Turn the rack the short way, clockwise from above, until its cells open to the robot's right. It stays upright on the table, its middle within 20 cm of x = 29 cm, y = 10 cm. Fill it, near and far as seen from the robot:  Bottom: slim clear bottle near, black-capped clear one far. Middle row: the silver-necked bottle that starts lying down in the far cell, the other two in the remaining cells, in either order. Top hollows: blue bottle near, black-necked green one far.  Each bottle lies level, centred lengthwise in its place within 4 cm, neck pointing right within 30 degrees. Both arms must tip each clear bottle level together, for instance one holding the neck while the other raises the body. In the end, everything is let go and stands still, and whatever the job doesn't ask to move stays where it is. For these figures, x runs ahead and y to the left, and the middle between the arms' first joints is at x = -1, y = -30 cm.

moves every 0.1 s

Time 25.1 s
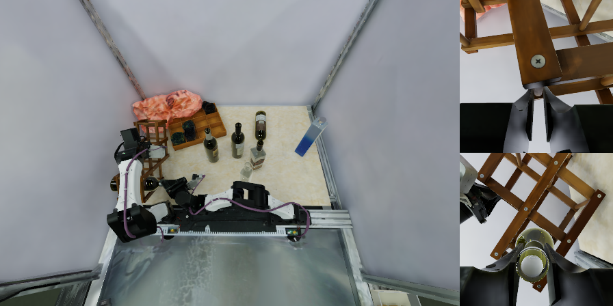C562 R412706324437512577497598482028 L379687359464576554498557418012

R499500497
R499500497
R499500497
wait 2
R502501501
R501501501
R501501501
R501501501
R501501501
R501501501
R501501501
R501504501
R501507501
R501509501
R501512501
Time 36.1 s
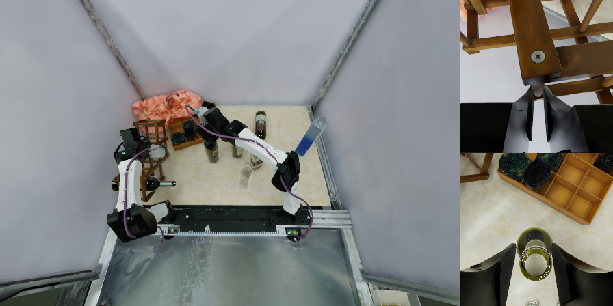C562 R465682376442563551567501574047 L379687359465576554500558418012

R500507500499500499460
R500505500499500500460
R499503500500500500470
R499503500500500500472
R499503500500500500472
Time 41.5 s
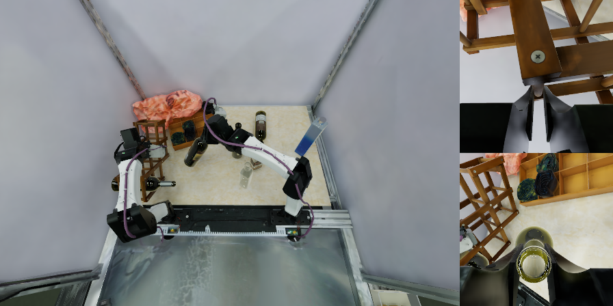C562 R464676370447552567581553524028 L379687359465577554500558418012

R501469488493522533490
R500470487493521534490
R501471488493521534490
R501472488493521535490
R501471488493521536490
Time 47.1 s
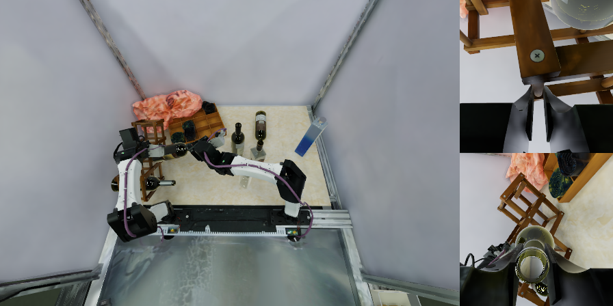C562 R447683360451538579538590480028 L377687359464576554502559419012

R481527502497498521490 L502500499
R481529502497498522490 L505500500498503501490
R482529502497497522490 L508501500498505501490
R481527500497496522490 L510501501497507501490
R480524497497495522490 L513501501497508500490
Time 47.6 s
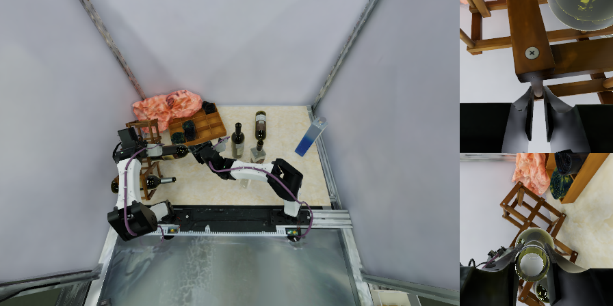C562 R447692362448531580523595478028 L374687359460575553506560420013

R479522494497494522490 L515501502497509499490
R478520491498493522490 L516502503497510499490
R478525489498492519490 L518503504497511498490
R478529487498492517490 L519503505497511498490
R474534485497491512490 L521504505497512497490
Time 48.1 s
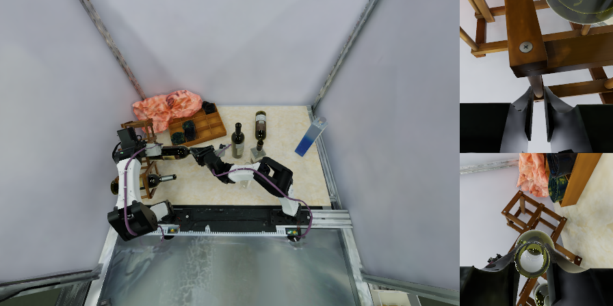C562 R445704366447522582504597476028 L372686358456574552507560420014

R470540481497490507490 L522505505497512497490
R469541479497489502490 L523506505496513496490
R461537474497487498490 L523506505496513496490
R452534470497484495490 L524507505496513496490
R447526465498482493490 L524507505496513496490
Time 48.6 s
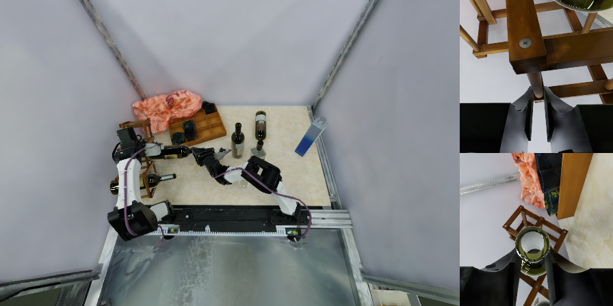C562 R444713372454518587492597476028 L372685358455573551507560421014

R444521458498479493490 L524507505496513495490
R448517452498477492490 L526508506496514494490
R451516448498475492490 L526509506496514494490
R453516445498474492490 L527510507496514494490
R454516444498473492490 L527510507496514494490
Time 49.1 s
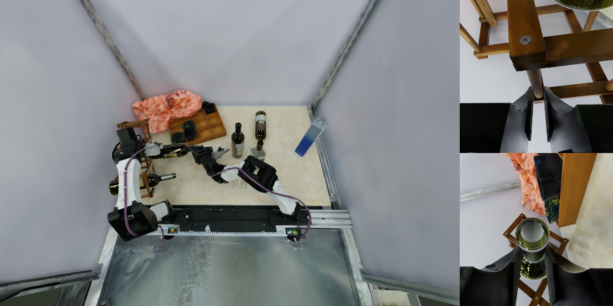C562 R442714375458518589491597476029 L371685358454572551507561421014

R454515444498473492490 L526510507496514494490
R454516443498473492490 L526510507496514494490
R454516443497473492490 L527510507496514494490
R454516443497473492490 L527510507496514494490
R454516443498473492490 L526510507496514494490
R454516443498473492490 L526510507496514494490
R454516443498473492490 L526510507496514494490
R454516443497473492490 L527510507496514494490
R454516443497473492490 L527510507496514494490
R500500500500500500490 L527509507496514494490
L526510507496514494490
R498501497 L527510507496514494490
R496501495 L525510506496513494490
R494501493500496500490 L523510504496512494490
R493501492500496500490 L522510503496511494490
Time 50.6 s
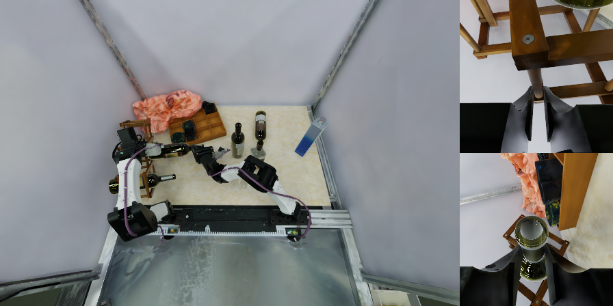C562 R443714376460518590491597477029 L372685359455572553505561421013

R493501492500496500490 L522510503496511494490
R493501493500496500490 L522510503496511494490
R493501493500496500490 L522510503496511494490
R493501493500496500490 L522510503496511494490
R494501493500496500490 L522510503496511494490
R494501493500496500490 L522510503496511494490
R494501494500496500490 L522510503496511494490
R494501494500497500490 L522510503496511494490
R494501494500497500490 L522510503496511494490
R494501494500497500490 L522510503496511494490
R494501494499497500490 L522510503496511494490
R494502494499497500490 L519509503497509495490
R494503493498496500490 L516507502497508496490
R494503493498496500490 L512505502498506497490
R494503493498496500490 L508503501499504498490
R494503493498496500490 L505502501499502499490
R494503493498496500490 L502501500500501499490
R494503493498496500490 L499502499500499499490
R494503494499497500490 L497502498499498498490
R495502494499497500490 L495503497499497498490
R495502495 L493503496498496498490
R500501496 L493504496497495498490
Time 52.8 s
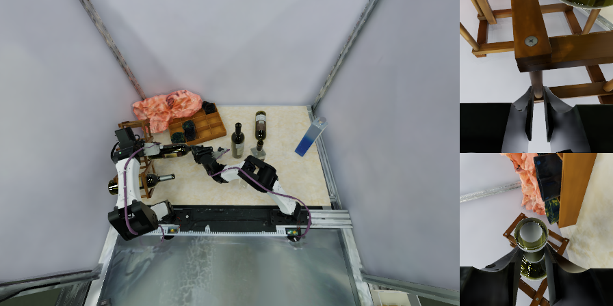C562 R442714376457518589491597476029 L370685358456573552509561422013

R505500497 L492504495497495499490
R511501499499502496490 L492505494496495499490
R518503501500504493490 L491505494496495499490
R521498502502508489490 L490505493496495499490
R524494503503511484490 L490505493495495499490
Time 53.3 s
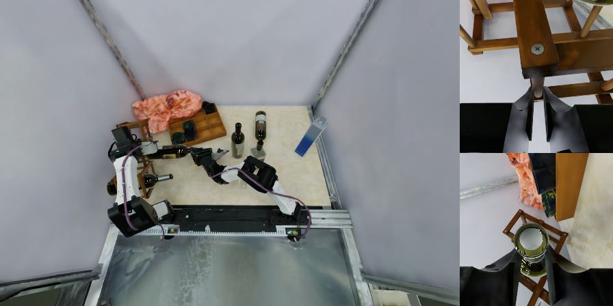C562 R441715373454519587489596473029 L367686358455574549516561422012

R527488505505513479490 L491504493495496500490
R531484507507516475490 L492504493495496500490
R533480508509516472490 L495503493496497501490
R534478511511516469490 L496502493496497501490
R536477515512515468490 L497501493497497501490
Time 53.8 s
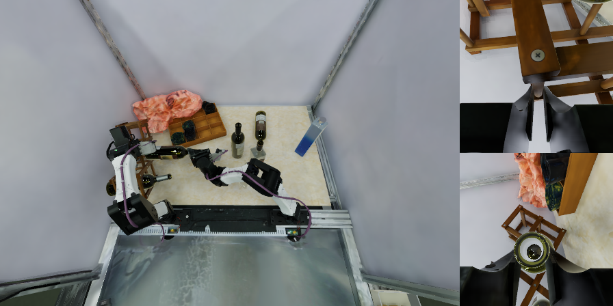C562 R440708367457520588502598479029 L365687358455576547518560422012

R537475519513515467490 L497501493497497501490
R538475521514513466490 L497501494497497501490
R539473523515512467490 L497501494497497501490
R538471523515510469490 L498501494497497501490
R536462524515509473490 L497501493497497501490
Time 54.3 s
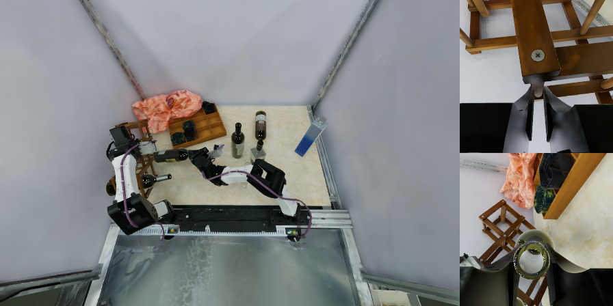C562 R443709365459526588537592490029 L365687358455576547518560422012

R535449526517508478490 L497501494497497501490
R534443530515511488490 L497501494497497501490
R535442531516511488490 L498501494497497501490
R535445533516511488490 L497501493497497501490
R536444534517510486490 L497501493497497501490
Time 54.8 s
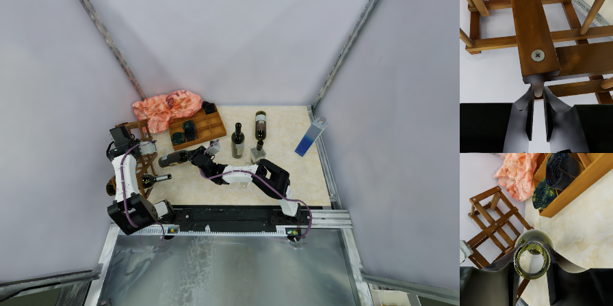C562 R443703364454524586554584504028 L365687358455576547518560422012

R536448535515512489490 L497501493497497501490
R537449536515511488490 L498501494497497501490
R537450535516510487490 L498501494497497501490
R538450536517508484490 L498501494497497501490
R540450537518508483490 L497501493497497501490
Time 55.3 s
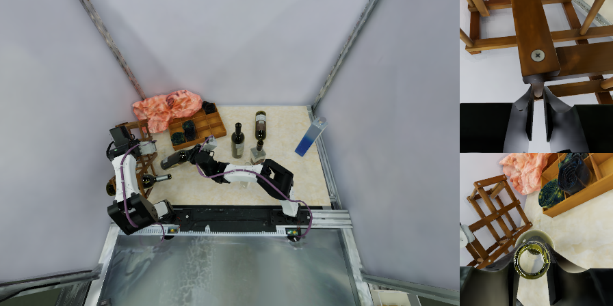C562 R442697362447522582563575520028 L365687358455576547518560422012

R540455539515511487490 L497501493497497501490
R541457540515511486490 L497501494497497501490
R540458539516510485490 L498501494497497501490
R541458538517508483490 L498501494497497501490
R543458538518507482490 L497501493497497501490
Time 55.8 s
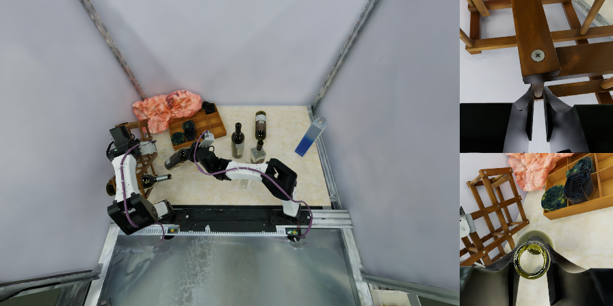C562 R442692363441521578569563536028 L365687358455576547518560422012

R543460538518507481490 L497501493497497501490
R543462538519506480490 L498501493497497501490
R542464538519506480490 L498501494497497501490
R542466537519505480490 L498501494497497501490
R543467537519505479490 L497501494497497501490
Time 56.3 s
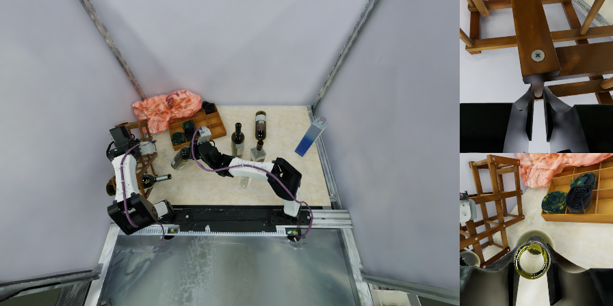C562 R444687363433521571571545554028 L365687358455576547518560422012

R543469537519505479490 L497501493497497501490
R544470536519505479490 L497501493497497501490
R544472536519505479490 L498501494497497501490
R544473536519505479490 L498501494497497501490
R544474537519505479490 L498501494497497501490
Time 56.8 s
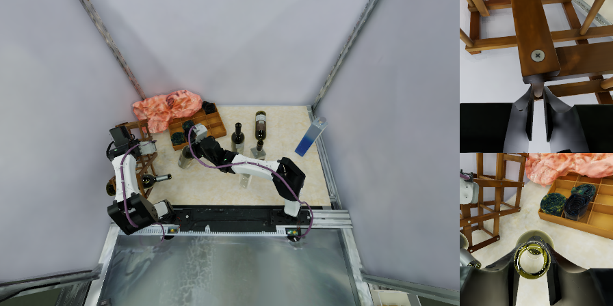C562 R445684363426524563567526569028 L365687358455576547518560422012

R544475538518506481490 L497501493497497501490
R544475539518508482490 L498501493497497501490
R543475540516510486490 L498501494497497501490
R542475540515512488490 L498501494497497501490
R541476539513514491490 L498501493497497501490
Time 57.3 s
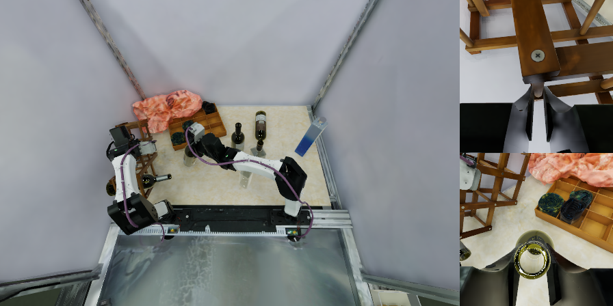C562 R446683363422527557562513578028 L365687358455576547518560422012

R541476539512516492490 L498501494497497501490
R541476539511517493490 L498501494497497501490
R541476539511517494490 L498501493497497501490
R540476539510517494490 L497501493497497501490
R537477537510517495490 L498501494497497501490
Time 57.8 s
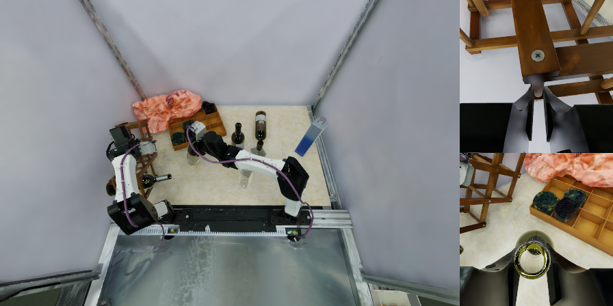C562 R450682366425529559563508577028 L365687358455576547518560422012

R529478531509515497490 L498501494497497501490
R517481521508512499490 L498501493497497501490
R508487511506509501490 L497501493497497501490
R503496507503506501490 L497501493497497501490
R502501505502505500490 L498501493497497501490
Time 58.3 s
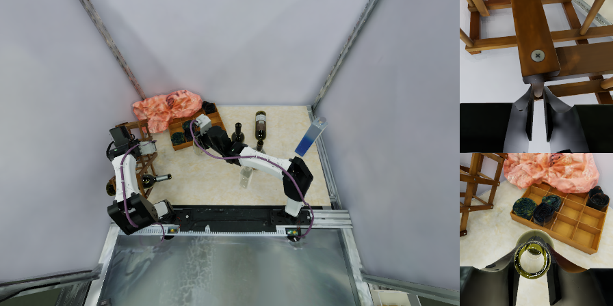C562 R457676372432526568571501571028 L365687358455576547518560422012

R501502504501504501490 L498501494497497501490
R499502502 L498501494497497501490
R498502501 L498501494497497501490
R497504499 L498501493497497501490
R497506498 L497501493497497501490
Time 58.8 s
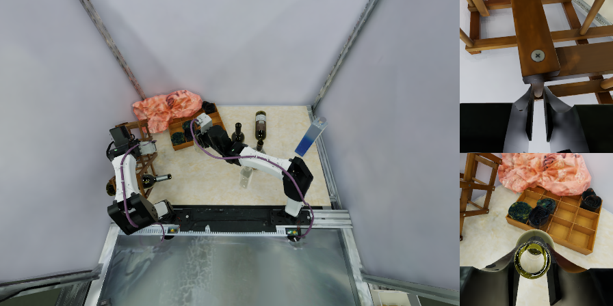C562 R457675374434524571573501568028 L365687358455576547518560422012

R497508497 L498501493497497501490
R498509497 L498501494497497501490
R498510497498499498490 L498501494497497501490
R498510497498499498490 L498501493497497501490
R499510498498499498490 L498501493497497501490
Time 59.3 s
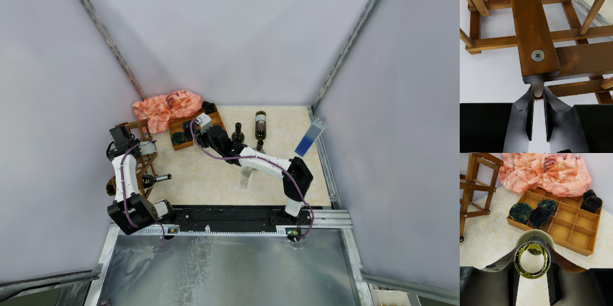C562 R457674374433523571573501568028 L365687358455576547518560422012

R499509498 L498501493497497501490
R499509499 L498501493497497501490
R499507499 L498501494497497501490
R499506499 L498501494497497501490
R499506499 L498501493497497501490
R499506499 L498501493497497501490
R499506500 L498501493497497501490
R499506500 L498501494497497501490
R500505500 L498501493497497501490
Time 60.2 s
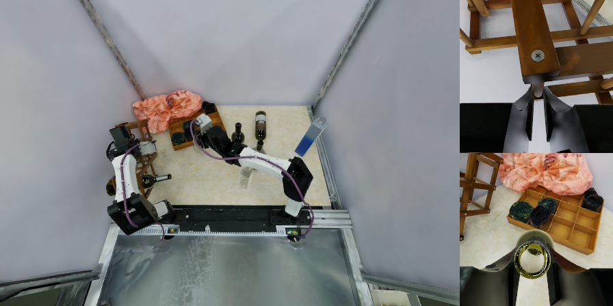C562 R457676373433524571573501568028 L365687358455576547518560422012

R500504500 L498501493497497501490
L498501494497497501490
L498501494497497501490
L498501493497497501490
L498501493497497501490
R500501501498500498490 L497501493497497501490
R500503501496500496490 L498501493497497501490
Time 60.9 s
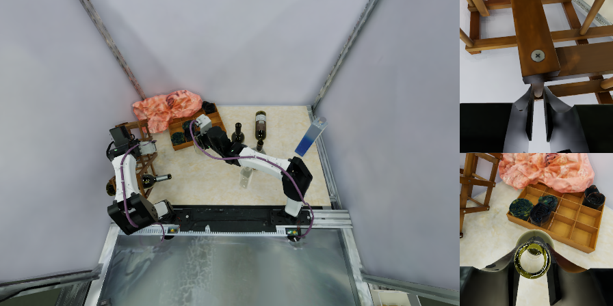C562 R457677373434527570573500569028 L365687358455576547518560422012

R500507501493499493490 L498501494497497501490
R500507501491499491490 L498501494497497501490
R502506501490499491490 L498501494497497501490
R505506501489500490490 L498501493497497501490
R506506501489500490490 L498501493497497501490
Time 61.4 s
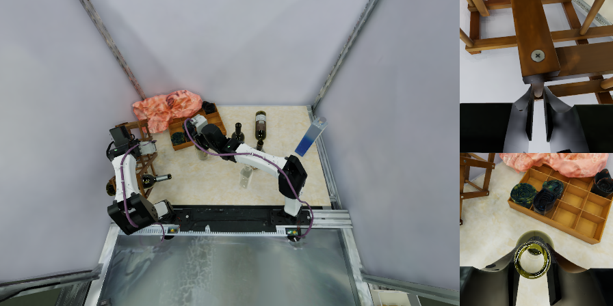C562 R455682372435541564571501571028 L365687358455576547518560422012

R506508500489500489490 L498501493497497501490
R508509501489500489490 L498501494497497501490
R510510502489501488490 L498501494497497501490
R509507504490501489490 L498501493497497501490
R509506506491501490490 L498501493497497501490
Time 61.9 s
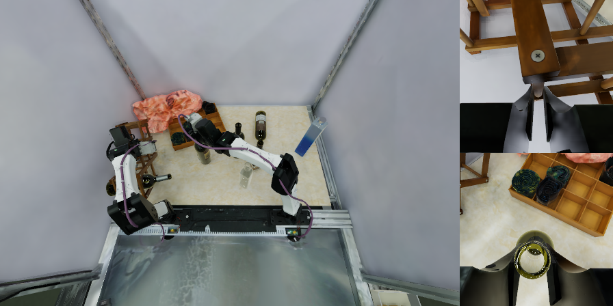C562 R453683372439553559570501572028 L365687358455576547518559422012

R507503508493502493490 L498501494497497501490
R506501509495502496490 L498501493497497501490
R507506507496502496490 L498501494497497501490
R509511505497502497490 L498501493497497501490
R511515503497502496490 L498501493497497501490
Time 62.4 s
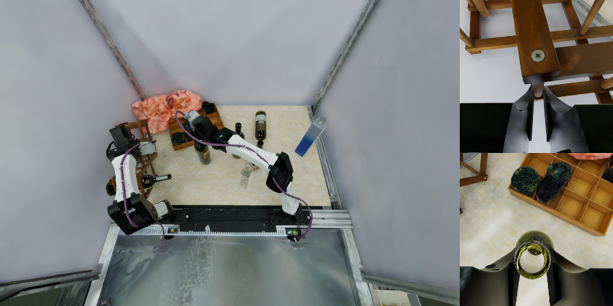C562 R452684374440556557570502571028 L365687358455576547518559422012

R512519502497502495490 L498501493497497501490
R512519502497502495540 L498501494497497501490
R513519501496501494540 L498501493497497501490
R515519500496501494540 L498501493497497501490
R517522498494501492523 L498501494497497501490
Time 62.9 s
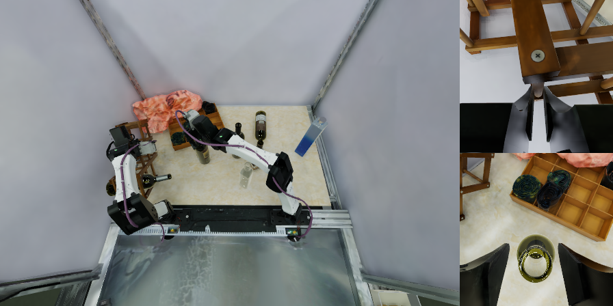C562 R450682375438552559570503571071 L365687358455576547518559422012

R519524498494501491519 L498501494497497501490
R520525497494502490513 L498501493497497501490
R519525496494501490500 L498501493497497501490
R516520494494501491500 L498501493497497501490
R512513493495500493500 L498501494497497501490
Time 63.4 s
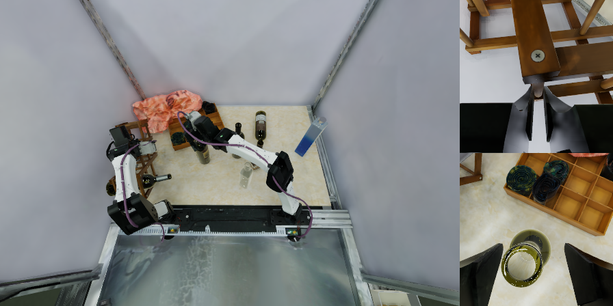C562 R454687376441557558571502570086 L365687358455576547518559422012

R508508494497500495500 L498501493497497501490
R506505496498500497500 L498501493497497501490
R504503497498500498500 L498501494497497501490
R508496493 L498501493497497501490
R512489489499500499500 L498501493497497501490
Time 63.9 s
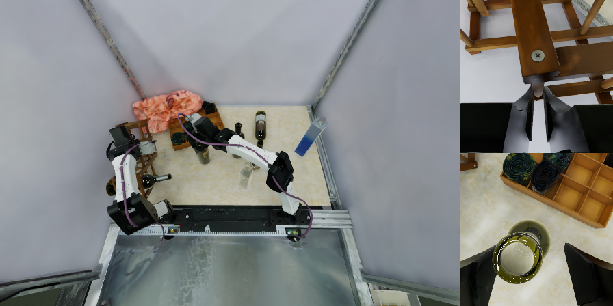C562 R456690374444562555571501570086 L365687358455576547518559422012

R518479483 L498501493497497501490
R521469480 L498501494497497501490
R516460478501501506500 L498501494497497501490
R511457478500502510500 L498501494497497501490
R501469479496504514500 L498501493497497501490
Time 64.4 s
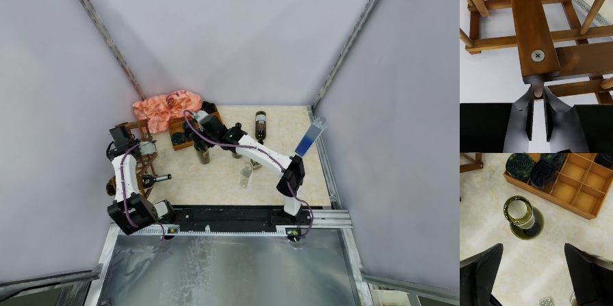C562 R464678368443559557572504569086 L365687358455576547518559422012

R493484479492505516500 L498501493497497501490
R484498475488506519500 L498501493497497501490
R476502473487506522500 L498501493497497501490
R471501470486506525500 L498501493497497501490
R468495470487506528500 L498501494497497501490
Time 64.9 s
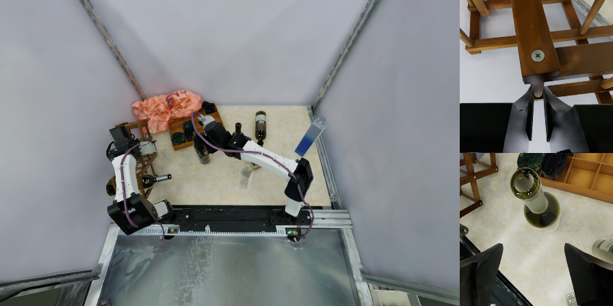C562 R463682359439558553576526560086 L365687358455576547518559422012

R466490472487506529494 L498501493497497501490
R464489472487506530494 L498501493497497501490
R463490472487506530493 L498501493497497501490
R463493472486506530500 L498501493497497501490
R463494471486506530500 L498501494497497501490
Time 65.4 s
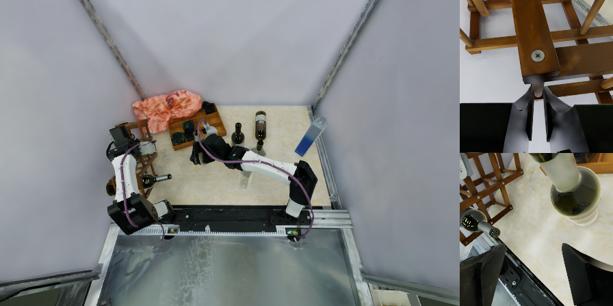C562 R455687349429550550571554546079 L365687358455576547518559422012

R463492472485506530500 L498501493497497501490
R464490472485506531495 L498501493497497501490
R464489472485506531495 L498501493497497501490
R465490473485506531494 L498501493497497501490
R465492473485506530500 L498501494497497501490
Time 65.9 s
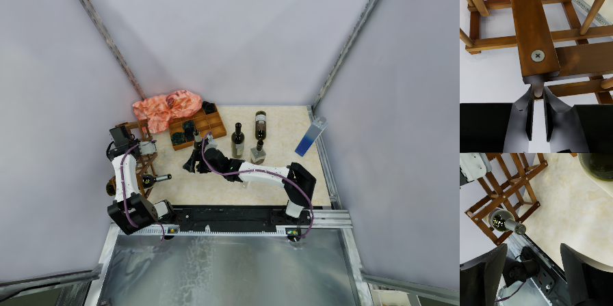C562 R446692338420539546555579528073 L365687358455576547518559422012

R465497475485507529500 L498501494497497501490
R466503477484507527500 L498501494497497501490
R467512478483507526500 L498501493497497501490
R469515478483507525500 L498501493497497501490
R470514479483508525500 L498501493497497501490
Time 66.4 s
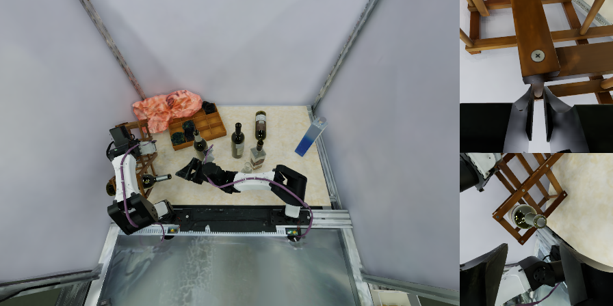C562 R436696328415526545533594508073 L365687358455576547518559422012

R471511479483508525500 L498501493497497501490
R473510481484507524500 L498501494497497501490
R477511484486506521500 L498501494497497501490
R482511488489505517500 L498501493497497501490
R485511490491504513500 L498501493497497501490
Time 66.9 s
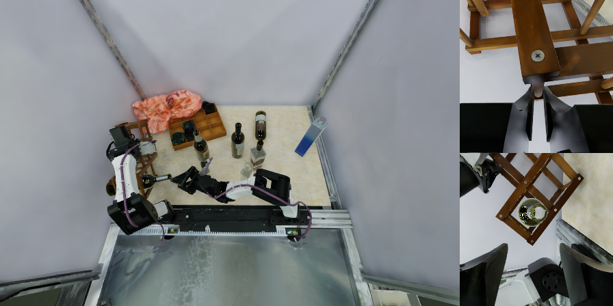C562 R428702322413516547513599490073 L365687358455576547518559422012

R487509491493504511500 L498501493497497501490
R488509492495503509500 L498501494497497501490
R488509492496502508500 L498501494497497501490
R489507493497502506500 L498501493497497501490
R489506493498502506500 L498501493497497501490
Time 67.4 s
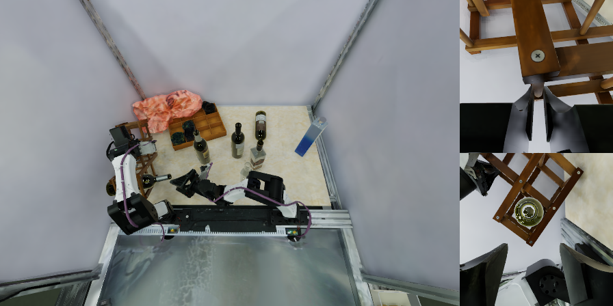C562 R426706320413514548507598484073 L365687358455576547518559422012

R489504493499501505500 L498501493497497501490
R488505493499501505500 L498501494497497501490
R488505494499501504500 L498501494497497501490
R490503495500501504500 L498501493497497501490
R491501494500501504500 L498501493497497501490
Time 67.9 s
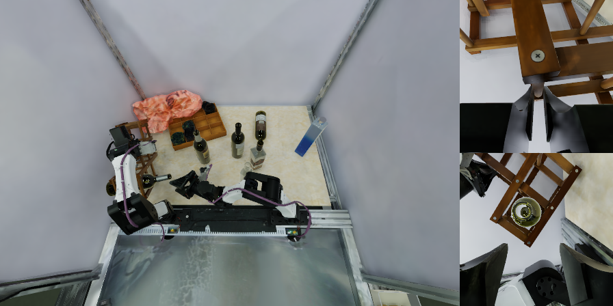C562 R425708320413514548506598482073 L365687358455576547518559422012

R492500495500501504500 L498501493497497501490
R492500495500501504500 L498501494497497501490
R492501495501500503500 L498501494497497501490
R493502495 L498501493497497501490
R496500497 L498501493497497501490
